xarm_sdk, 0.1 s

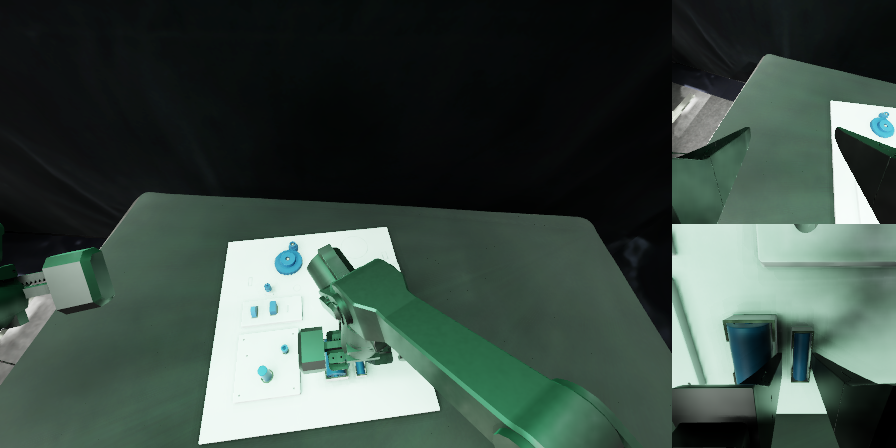R 286 -33 29, -2 0 -100, 21 -98 0, 27. L 294 355 240, 69 25 -68, 34 -94 0, 78. Camera 151 -14 558, 63 6 -78, 9 -100 -1
right.set_servo_cartesian([285.7, -33.4, 28.6, -179.8, 1.0, 12.0])
right.set_gripper_position(268)
left.set_servo_cartesian([293.8, 355.3, 240.1, 179.9, -47.2, 19.9])
left.set_gripper_position(768)

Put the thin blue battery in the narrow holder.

right.set_servo_cartesian([285.7, -35.0, 29.2, -180.2, 1.2, 11.8])
right.set_gripper_position(252)
left.set_servo_cartesian([293.9, 355.3, 240.3, 180.0, -47.1, 19.8])
left.set_gripper_position(787)
